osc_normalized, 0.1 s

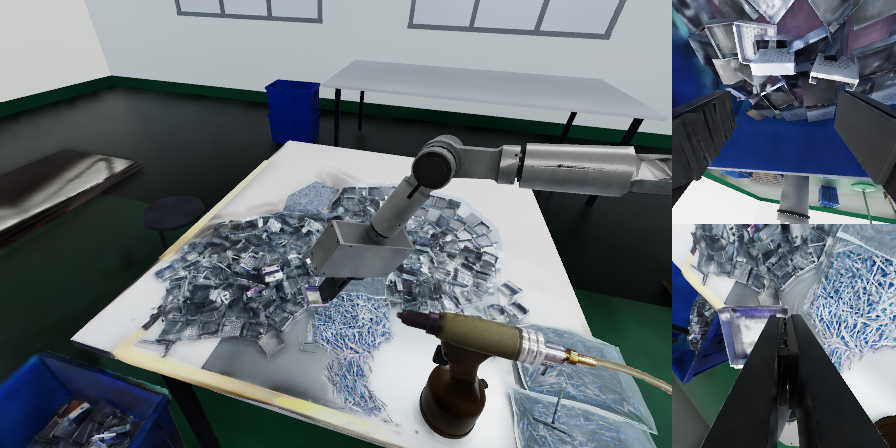R 645 4 184, 11 44 -89, 38 -85 -37, 1. L 345 532 -68, -35 -23 -91, 81 -57 -16, 72. Base. Camera 251 -2 624, 81 -1 -59, 1 -100 3

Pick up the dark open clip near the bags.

[-0.067, 0.197, 0.097, 0.086, 0.082, -0.087, 1.00, 0.000, 0.000, 0.000, 0.000, 0.000, 0.000, -1.00, 0.000, 0.000, 0.000]
